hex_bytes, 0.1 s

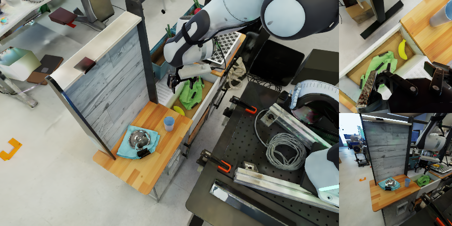R 59 782 595, -2 97 -23, -93 -10 -36, 85. Camera 848, 0 86 52, 100 0 0

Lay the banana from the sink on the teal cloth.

8037FF84680380181016B
